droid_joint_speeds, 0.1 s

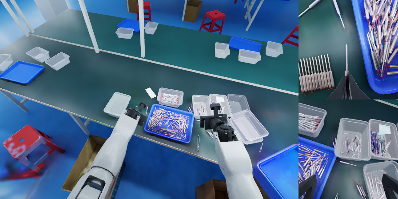R joints 6 -8 0 98 0 -39 0, 595 -278 219, 79 -7 -61, 1 -99 13, 89. L joints 17 9 -20 -62 -6 48 19, 654 127 77, 40 -18 -90, -46 -89 -3, 4. Torso joints -65. Base. Camera 160 59 946, 61 1 -79, 1 -100 0

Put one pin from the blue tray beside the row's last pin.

[0.00, 0.00, 0.00, 0.00, 0.00, 0.00, 0.00, 0.01, -0.07, -0.36, 0.44, 0.30, 0.12, -0.06, -0.59, 1.00, 0.000, 0.000, 0.000, 0.00]
